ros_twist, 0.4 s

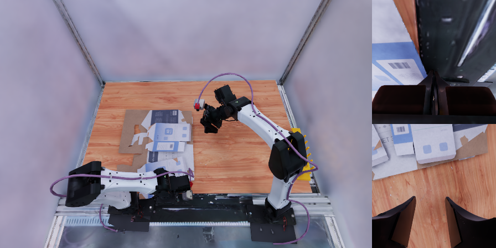R 356 -20 141, 11 65 -76, 99 -17 -1, 52. L 41 181 16, 1 1 -100, -99 -12 -1, 0. Camera -146 34 953, 53 5 -85, 6 -100 -2

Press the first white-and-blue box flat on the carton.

right_twist: {linear: {x: 0.000, y: 0.000, z: 0.000}, angular: {x: 0.00, y: 0.00, z: 0.00}}
right_gripper: {position: 0.053}
left_twist: {linear: {x: 0.012, y: 0.004, z: -0.001}, angular: {x: 0.00, y: 0.02, z: 0.01}}
left_gripper: {position: 0.000}
